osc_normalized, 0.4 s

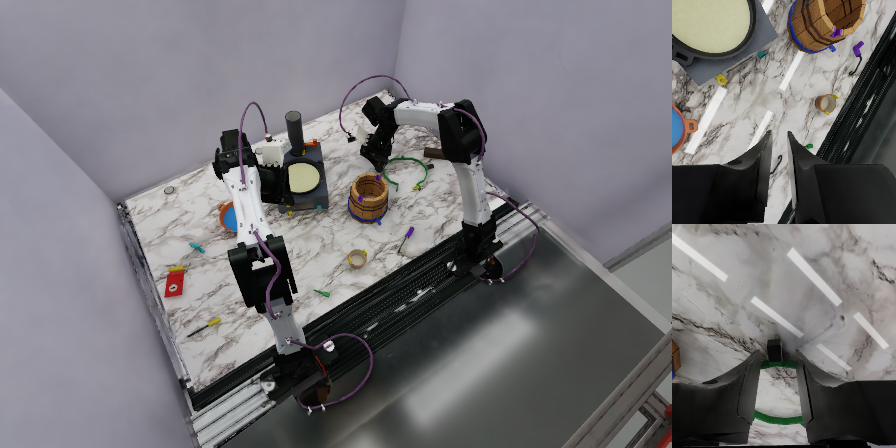R 439 -263 26, 20 19 -96, 70 -71 0, 40. L 339 127 211, 10 -68 -73, -78 -51 36, 17. Camera -183 311 940, 45 -29 -85, -54 -84 0

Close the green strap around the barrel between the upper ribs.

[-0.002, 0.000, 0.001, 0.000, 0.000, 0.000, 0.04, 0.000, 0.000, 0.000, 0.000, 0.000, 0.000, 0.58]
